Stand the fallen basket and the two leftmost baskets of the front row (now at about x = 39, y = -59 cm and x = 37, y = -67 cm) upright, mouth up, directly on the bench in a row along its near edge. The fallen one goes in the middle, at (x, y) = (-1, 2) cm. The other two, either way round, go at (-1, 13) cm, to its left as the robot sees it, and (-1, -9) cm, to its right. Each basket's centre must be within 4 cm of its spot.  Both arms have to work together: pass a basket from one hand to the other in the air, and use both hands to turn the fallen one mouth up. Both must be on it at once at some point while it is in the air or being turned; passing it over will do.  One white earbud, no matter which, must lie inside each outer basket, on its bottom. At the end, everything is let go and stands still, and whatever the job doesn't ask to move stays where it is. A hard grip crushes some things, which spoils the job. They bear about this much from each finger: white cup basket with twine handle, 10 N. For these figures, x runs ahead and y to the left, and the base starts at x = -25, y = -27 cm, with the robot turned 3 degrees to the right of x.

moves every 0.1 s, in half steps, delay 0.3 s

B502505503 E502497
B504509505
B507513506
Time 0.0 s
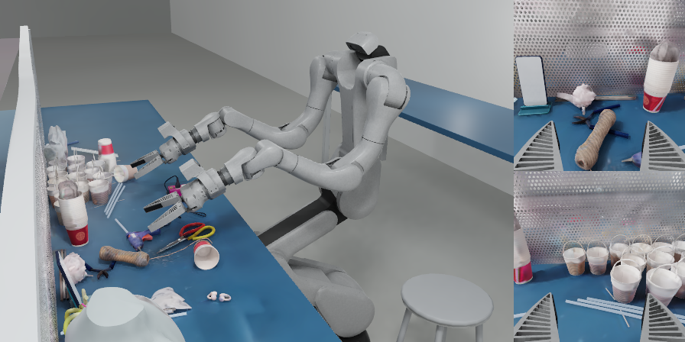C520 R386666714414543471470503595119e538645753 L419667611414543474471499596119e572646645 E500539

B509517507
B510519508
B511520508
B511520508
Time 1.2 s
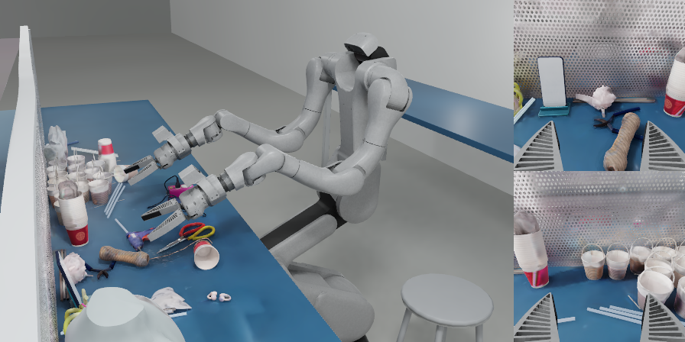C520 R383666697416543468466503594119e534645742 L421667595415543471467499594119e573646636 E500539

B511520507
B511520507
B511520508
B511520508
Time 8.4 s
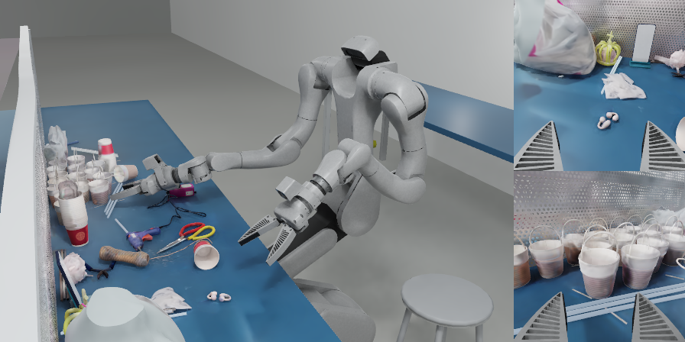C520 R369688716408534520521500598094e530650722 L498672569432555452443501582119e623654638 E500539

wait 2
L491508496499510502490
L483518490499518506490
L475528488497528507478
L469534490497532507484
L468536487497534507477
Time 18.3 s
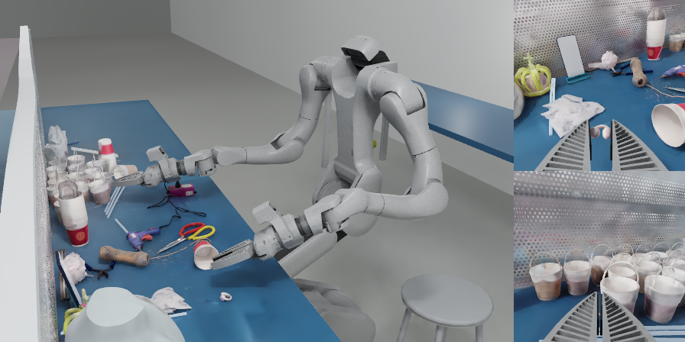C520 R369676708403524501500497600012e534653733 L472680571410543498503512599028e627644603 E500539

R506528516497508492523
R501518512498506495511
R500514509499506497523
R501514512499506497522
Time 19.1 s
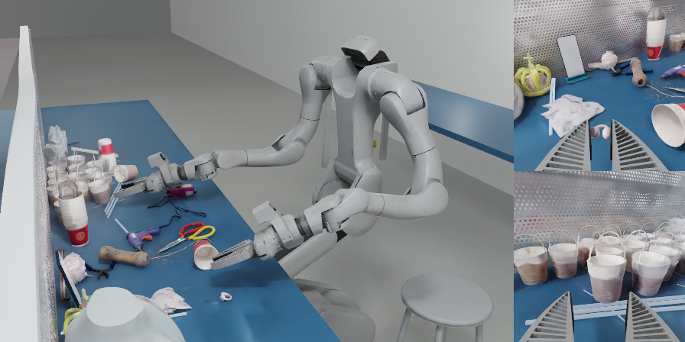C520 R372685713405531509509499600075e535653730 L472680571410543498503512599028e627644603 E500539

R500512509499506497508
R499508506
hold
R496496503
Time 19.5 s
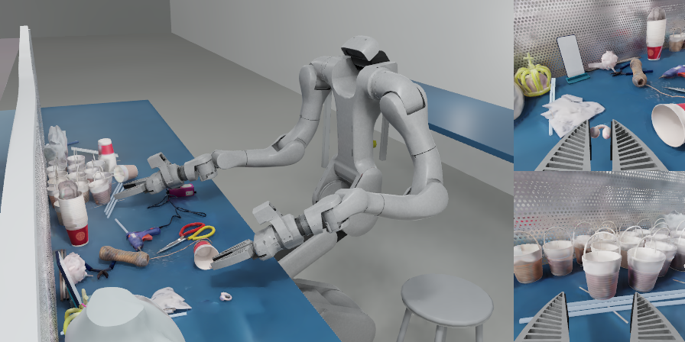C520 R372687715406533512512500599089e534652729 L472680571410543498503512599028e627644603 E500539

R496496503
R496496503
R497498501
hold
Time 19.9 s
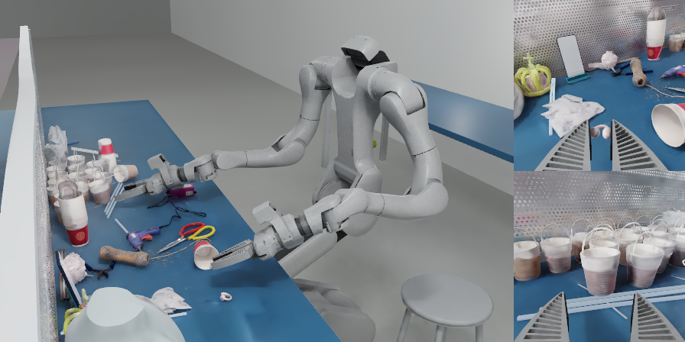C520 R372688715406533512513500599089e534652728 L472680571410543498503512599028e627644603 E500539

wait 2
R483502503500500500495
R468506507499500497495
R459506507
R458508505
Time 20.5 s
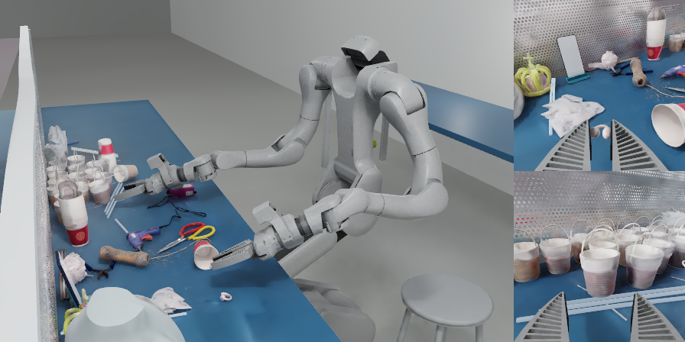C520 R371688716407533513513500599087e532652727 L472680571410543498503512599028e627644603 E500539

R462508502
R465506504
R467506504
R467506504
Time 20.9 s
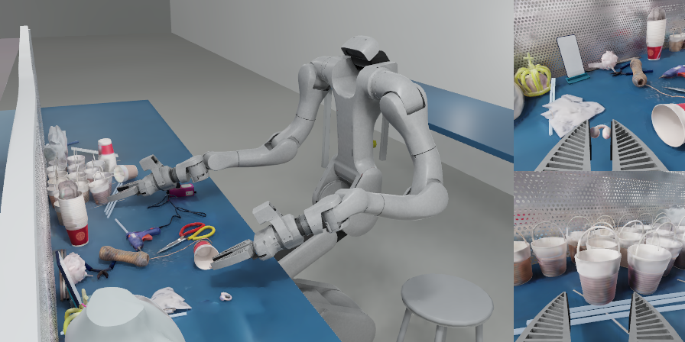C520 R363690717407535513513500599084e526649726 L472680571410543498503512599028e627644603 E500539

R479502501
R481500502
R479504501
R479504501
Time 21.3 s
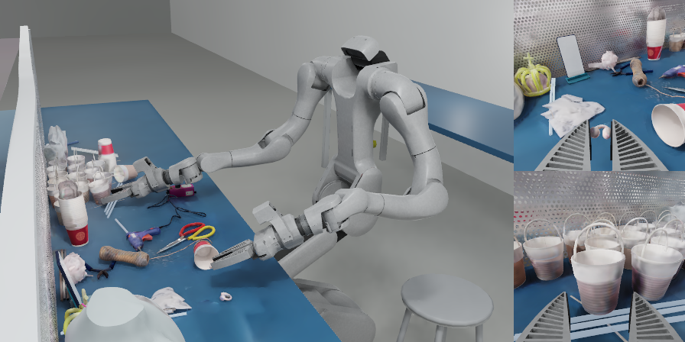C520 R358692718407535513513500599084e520646724 L472680571410543498503512599028e627644603 E500539

R487500500
R488498501
R487500500
R485502499
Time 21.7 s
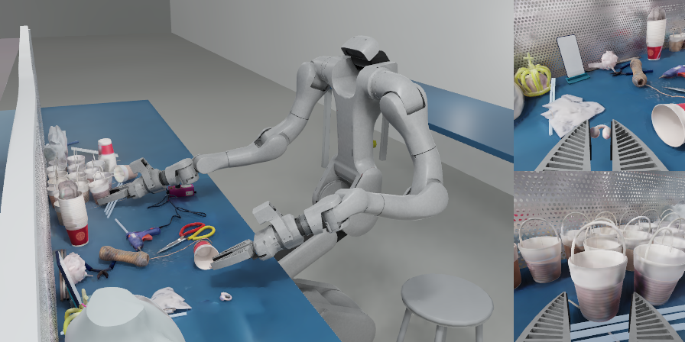C520 R355693718407535513514500599084e517644723 L472680571410543498503512599028e627644603 E500539

R489500499
R491500500501498503495
R491502500502498501495
R495502497500498500495
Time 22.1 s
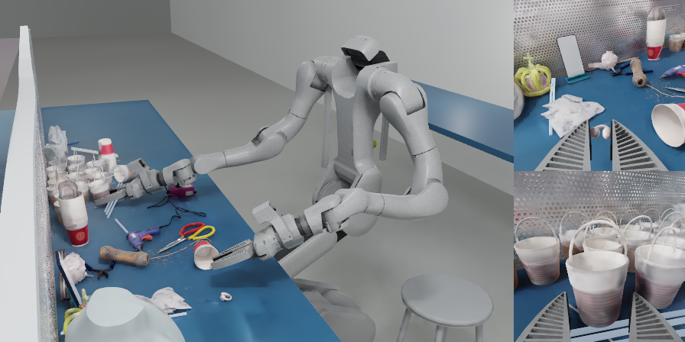C520 R353694718407535513514500599084e515643722 L472680571410543498503512599028e627644603 E500539

R496498494500498500495
R499500497500500500495
R499500497500500500495
R499500497500498500495
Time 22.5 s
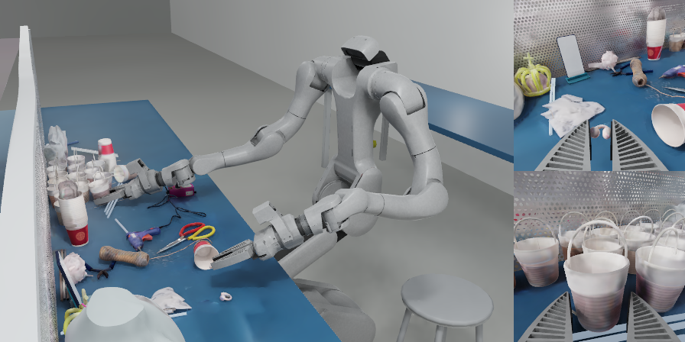C520 R352694719407534512513500599075e514642722 L472680571410543498503512599028e627644603 E500539

R499500497500498500495
R501500498500500500495
R501502498500500500495
R501502498500500500495
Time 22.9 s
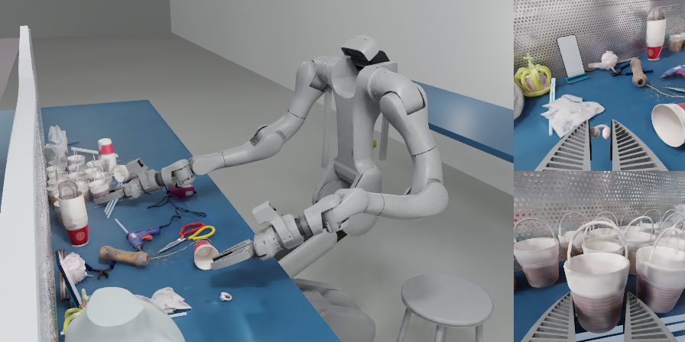C520 R352694719407534512513500599067e513642722 L472680571410543498503512599028e627644603 E500539

R501500498500500500495
R501500498500500500495
R501502498500500500508
R503486499 L500486500
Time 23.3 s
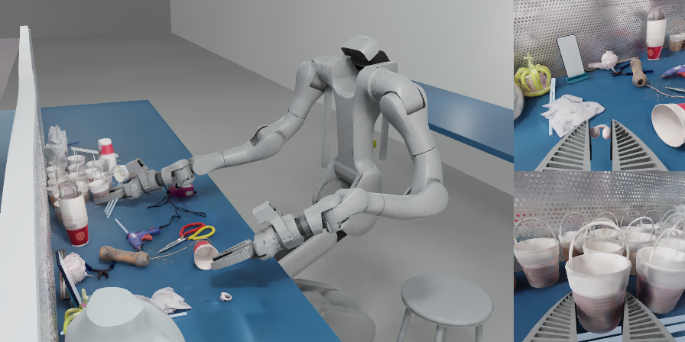C520 R352694719407534512513500599063e513642722 L472680571410543498503512599028e627644603 E500539

R504472500 L500472500
R523464498 L497464501
R541462502 L496460503497502501500
R550464497503496499500 L498460508495506502500
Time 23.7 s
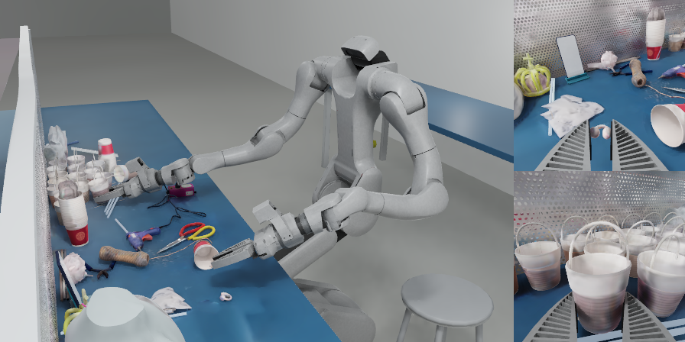C520 R352690717406533512513501599063e515643723 L472678571410544498503512599028e627644602 E500539

R553470490504492500500 L499462511495508502500
R557478482507484503500 L500464520493512501500
R557482473508478506500 L498462528488514501500
R558492465510470507500 L499462535484518501500
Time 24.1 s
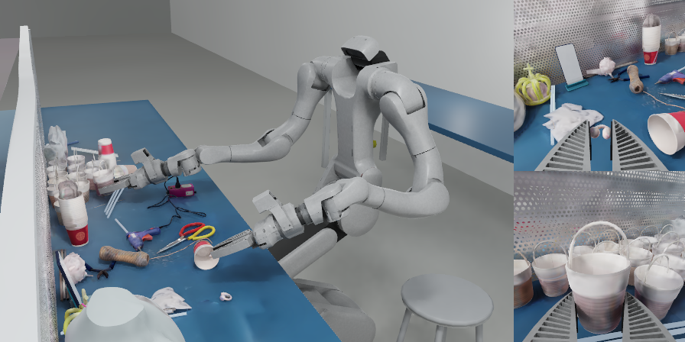C520 R360680716406532510510500599063e524648728 L472671573410543500507515599028e627642600 E500539

R559494459513466510500 L498468541481522502500
R559496459513466510500 L500470542481524502500
R558492461515466511500 L500470542481524502500
R556490460514466513500 L499468544479522501500
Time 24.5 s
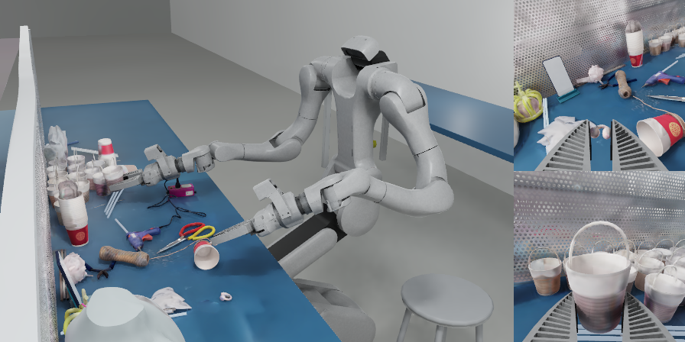C520 R371676707404526492490494599063e534653739 L472664580410543507519525595028e628639595 E500539

R557490458514464513500 L499470544479522501500
R557490458515464511500 L499468544481524502500
R557490458515466511500 L498466543480524504500
R557490454514464513500 L498464543480524504500
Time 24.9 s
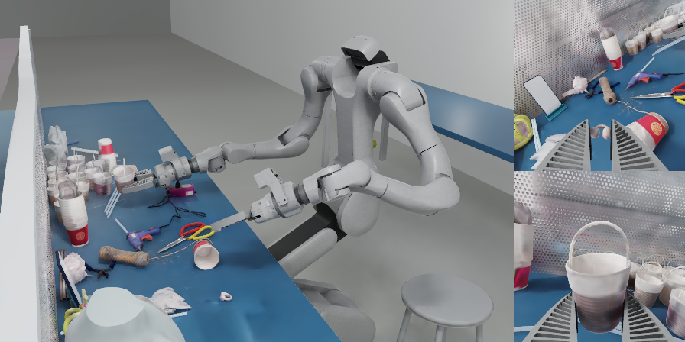C520 R382674697407519470467484593063e541653753 L472659588412544515533537587028e629634590 E500539

R557490454514464513500 L498466543481524502500
R555492457515466511500 L498466541481522502500
R555494457513466510500 L498464541480522504500
R556490456512464512500 L498464543480524504500
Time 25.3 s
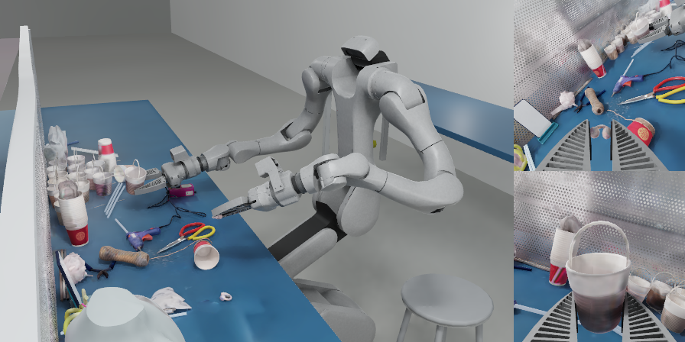C520 R393670687416514448446472580063e544650764 L472654597415546525547547575028e628629584 E500539

R555492457514464513500 L498464543479524503500
R555492457514466513500 L497464540479524503500
R553490457515466511500e480488515 L498464543480524504500
R552486454514464513500 L497462540480522504500
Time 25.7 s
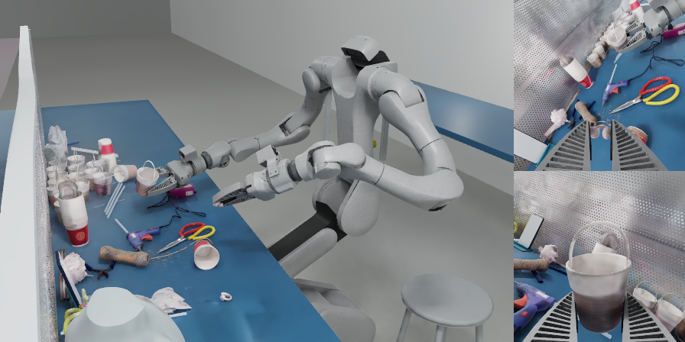C520 R403668678428513432433463564063e543647771 L473649605418548531556556562028e625624580 E500539

R546478458511466514500 L498462541480522504500
R549482457511466514500 L497460540480524504500
R550482455513464515500 L497462540480524504500
R547480456513464515500 L496460538480522504500
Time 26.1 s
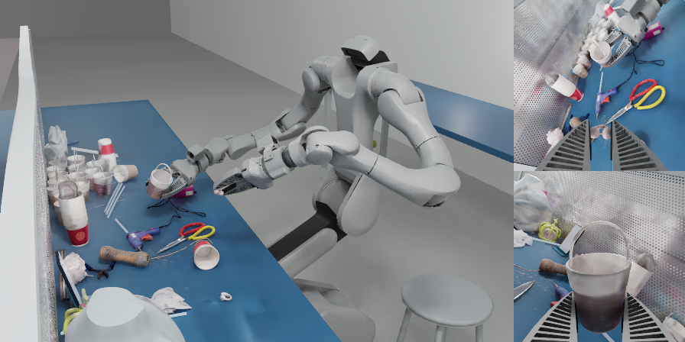C520 R416666669446515417423452542063e539645774 L473643614423552537564563544028e620618574 E500539

R545478457513466515500 L497460540480522504500e463444470
R545478455513466515500 L494458541480524506500e460438468
R545478457511466514500 L494460537480522506500
R520482476507480510500 L495468520488514503500
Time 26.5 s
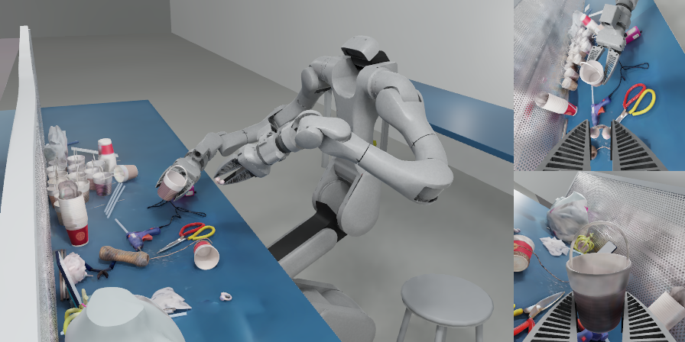C520 R429663658471519406420442513063e530642774 L473637624430557543570568522028e612611569 E500539

R514482480505484509500 L483482523491510505500
R526490477507482508500 L475500530492510503500e459476488
R522486477507482508500 L473496529492508503500e461472488
R517490482506486507500 L475486515493506506500
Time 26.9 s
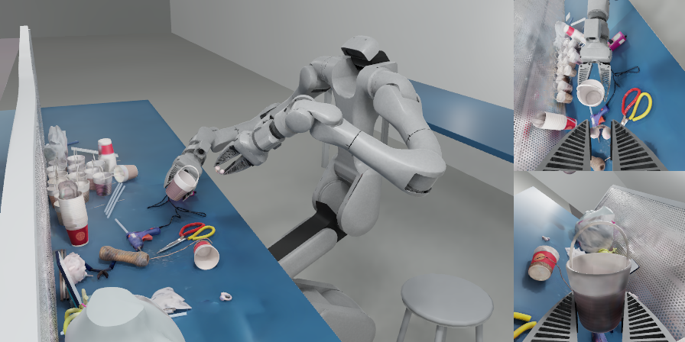C520 R436661651485522404423437497063e523640771 L472634630434561545571570508028e606604565 E500539

R509490486504490506500 L479490508496502505500
R510494489503490504500 L482500509
R509494491503492504500 L485502508
R506494492501494503500 L487502505e491486496
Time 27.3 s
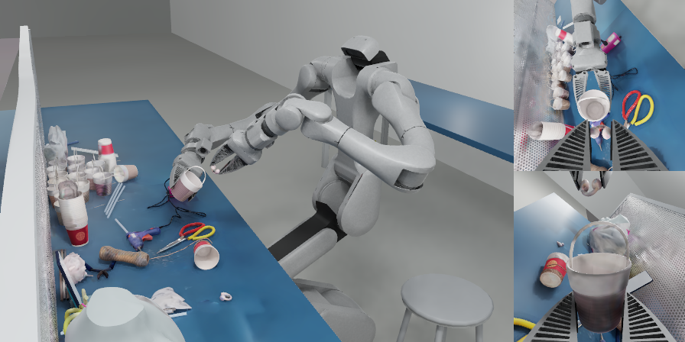C520 R441659647495526404426434486063e518639769 L469635635437562546570571501028e599601564 E500539

R508496493501494503500 L486502502e491484496
R506496492503494504500 L485500499
R506494492503494504500 L486502502
R504496495 L488498501
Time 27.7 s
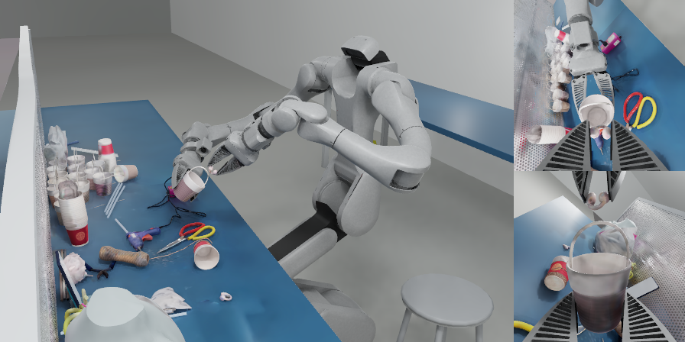C520 R443659645500528404428433481063e516638767 L466637638437562546570571500028e596601564 E500539

L492496498
L495496497
L495496497
L495496497
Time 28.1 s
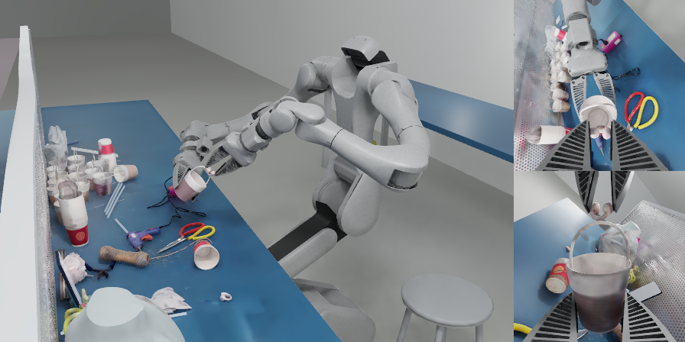C520 R444658644502528404430432478063e514638766 L465638638437562546570571500028e595601564 E500539

L496496498
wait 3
L490508502
L480520506
L474524512502500501500
L474522517
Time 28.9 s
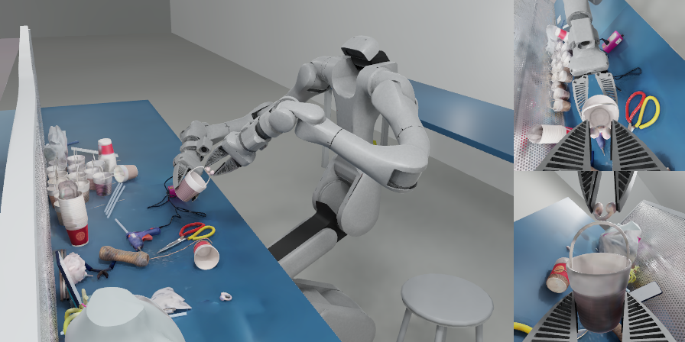C520 R444658644502529404430432478063e514638766 L464638638436562545570572501028e593601564 E500539

L482514514
L485510513
L485510513
L487510514
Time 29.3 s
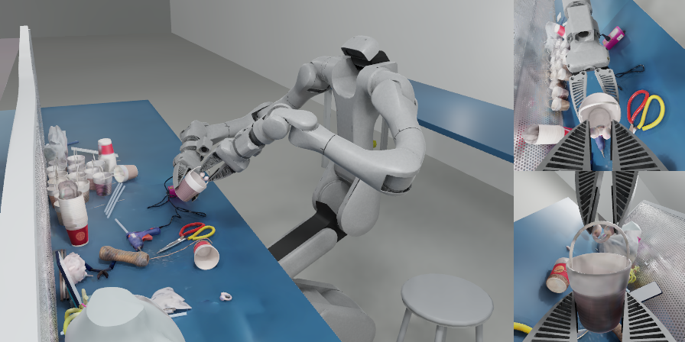C520 R444658644502529404430432478063e514638766 L460643640436562545570571502028e590604565 E500539

L490506511
L495502506
L495504506
L494508508
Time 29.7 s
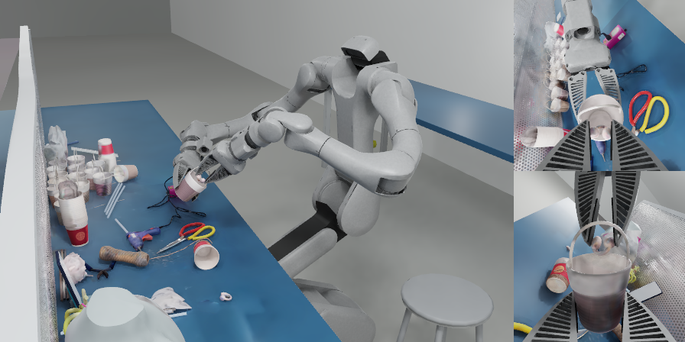C520 R444658644502529404430432478063e514638766 L457645642436562546570572501028e587606566 E500539

L494504508
L495504506
L495506506
L497504505503502499514
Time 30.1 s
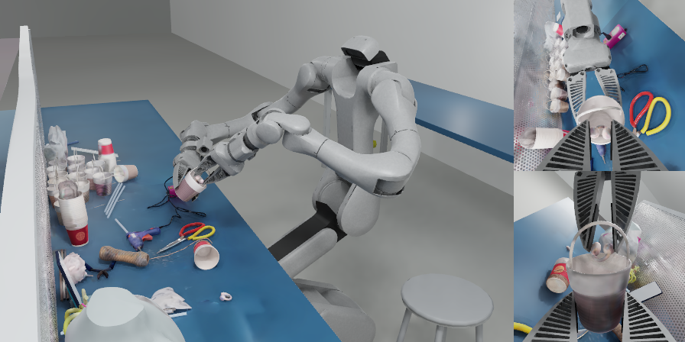C520 R444658644502529404430432478063e514638766 L456646643436562546570572501028e585607566 E500539

L499500502503502499507e499492497
Le500490496
hold
hold
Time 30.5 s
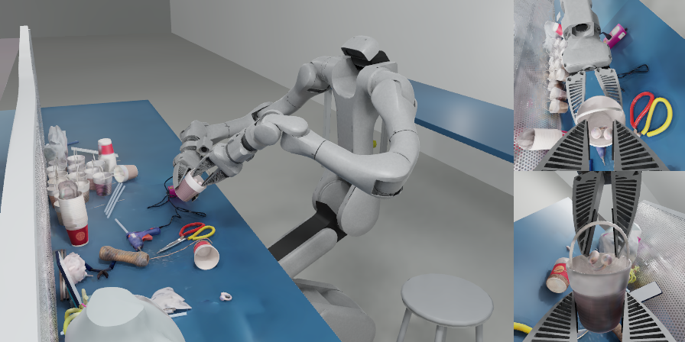C520 R444658644502529404430432478063e514638766 L455647643436562546570571502035e585607567 E500539

hold
hold
L516484490
L532470479
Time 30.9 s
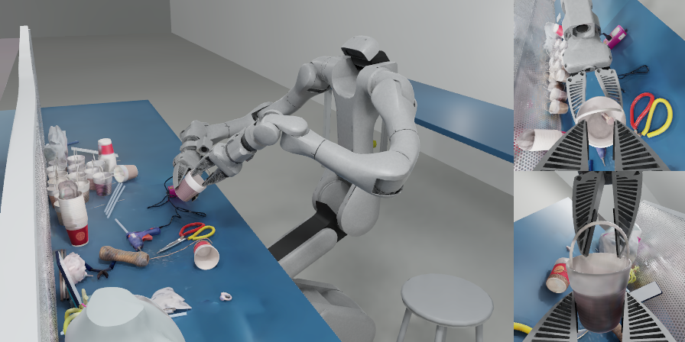C520 R444658644502529404430432478063e514638766 L455647643436561547570571502036e585606566 E500539

L544466472
L550468468
R508504497498504495500 L550482459504494497500
R518508495498508490500 L548498454508488497500
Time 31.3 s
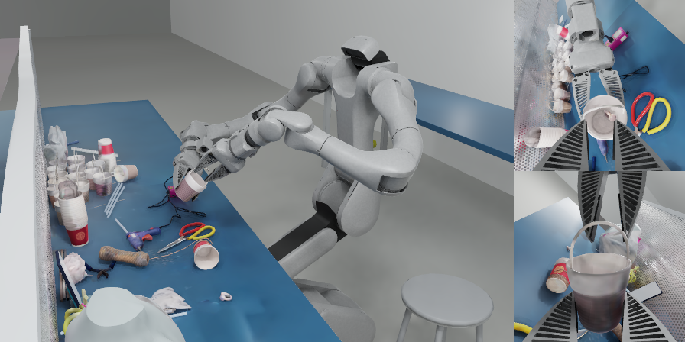C520 R444658644502529404430432478063e515638766 L459641639436560547569572502036e591602565 E500539

R529518496495514482500 L544520448513482495500
R537524495495518478500 L542536444519478493500
R549534494496520471500 L541548446521478492500
R555534495495520469500 L541556446521478492500e574516521
